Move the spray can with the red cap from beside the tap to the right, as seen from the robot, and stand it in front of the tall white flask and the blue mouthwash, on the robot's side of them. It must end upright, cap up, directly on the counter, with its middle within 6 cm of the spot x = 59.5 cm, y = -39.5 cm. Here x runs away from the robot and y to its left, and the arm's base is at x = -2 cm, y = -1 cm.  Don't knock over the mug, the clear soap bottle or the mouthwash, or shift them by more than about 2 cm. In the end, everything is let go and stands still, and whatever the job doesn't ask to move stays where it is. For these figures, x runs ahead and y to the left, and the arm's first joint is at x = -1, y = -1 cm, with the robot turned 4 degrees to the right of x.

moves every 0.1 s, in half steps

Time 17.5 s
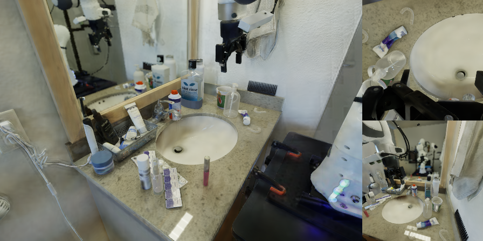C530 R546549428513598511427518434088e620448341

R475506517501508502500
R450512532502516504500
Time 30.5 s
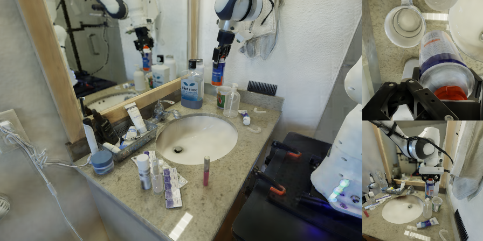C530 R545562490485598511445501417065e599457380

R503512584496464500490
R488516579496468500490
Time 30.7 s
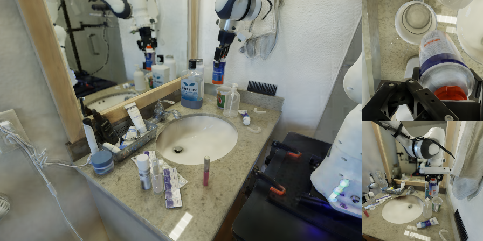C530 R546563495485598510452502412065e599459384

R475518569496474500490
R468518557496478500490
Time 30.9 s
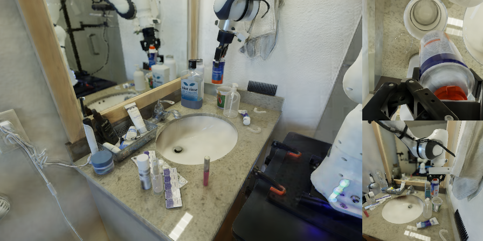C530 R545564499484598509457501410065e598461388

R466516547496482500490
R473514544496484500490
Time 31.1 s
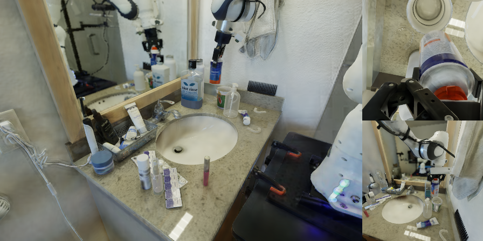C530 R543565502484598508461501408065e596464391

R479514537496488500490
R480512530496492500490
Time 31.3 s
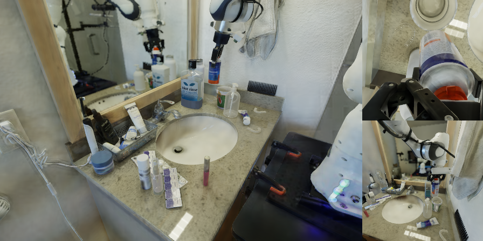C530 R541565504484598508463501407065e596465393

R481510527496494500490
R480510524496494500490
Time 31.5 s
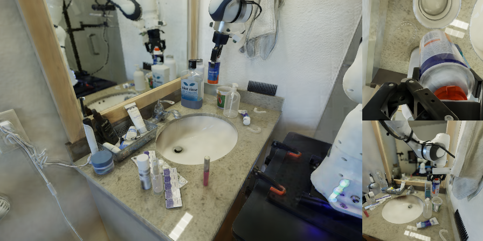C530 R541566506484598508464501407065e595466395

R479510522496494500490
R484508518
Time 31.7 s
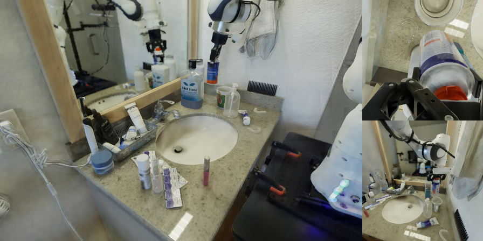C530 R540566507483598507465501406065e595467396

R488508512
R490506508
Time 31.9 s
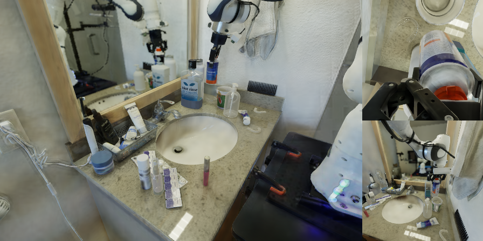C530 R539566507483598507465501406065e594468396

R494506507
R493504505
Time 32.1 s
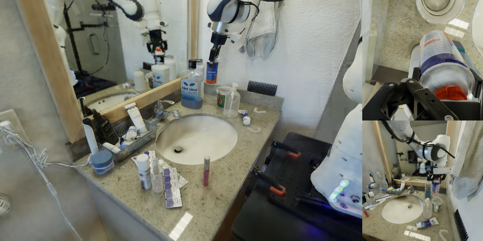C530 R539566507483598507465501406065e594468397

R495504504
R495504504
